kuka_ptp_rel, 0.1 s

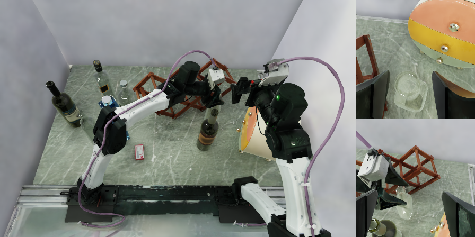R joints 10 49 77 -35 0 0, 267 -257 421, 98 17 -11, 17 -99 0, 87. L joints -49 124 113 -6 31 11, 352 -214 247, 16 -96 -25, -99 -16 -2, 58. Camera -191 -10 947, 52 -4 -85, 0 -100 4

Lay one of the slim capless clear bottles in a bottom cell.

L: PTP_REL {A1 0.02, A2 -0.01, A3 0.05, A4 0.00, A5 0.00, A6 0.00}
L: GRIP(58.2)
